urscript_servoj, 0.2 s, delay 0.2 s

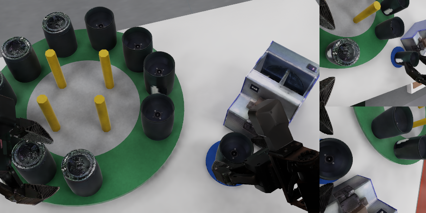R joints -4 -49 18 -126 -71 56 -32, 429 -193 68, 60 23 -77, 36 -93 0, 87. L joints -40 60 -46 -113 22 35 -61, 425 147 141, 4 -64 -77, -100 -6 0, 87. Camera 122 13 838, 49 -9 -87, -17 -98 0
servoj([-0.0739, -0.8562, 0.3182, -2.2046, -1.2339, 0.9795, -0.5519]) # right
rq_move(21) # right
servoj([-0.7015, 1.0431, -0.7968, -1.9646, 0.3785, 0.6161, -1.0564]) # left
rq_move(22) # left

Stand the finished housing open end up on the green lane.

rq_move(128) # right
servoj([-0.7030, 1.0278, -0.8083, -1.9482, 0.3621, 0.6066, -1.0582]) # left
